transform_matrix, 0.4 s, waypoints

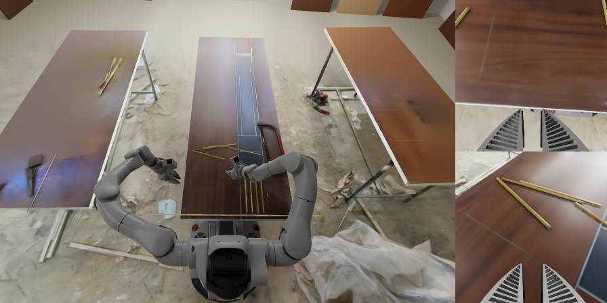R 597 -17 55, 51 34 -79, 55 -83 -1, 25. L 508 299 77, 3 -42 -91, -100 -8 1, 25. Camera -179 18 1380, 57 -1 -82, 0 -100 2
right matrix: 0.662 0.551 0.508 0.597 0.433 -0.834 0.341 -0.017 0.612 -0.005 -0.791 0.055; gripper: 0.025
left matrix: 0.075 -0.997 0.028 0.508 -0.903 -0.080 -0.422 0.299 0.423 0.007 -0.906 0.077; gripper: 0.025

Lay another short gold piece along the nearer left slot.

right matrix: 0.430 0.794 0.429 0.717 0.565 -0.608 0.558 0.040 0.704 0.002 -0.711 0.036; gripper: 0.027
left matrix: 0.076 -0.997 0.028 0.508 -0.903 -0.081 -0.421 0.299 0.422 0.006 -0.906 0.077; gripper: 0.026
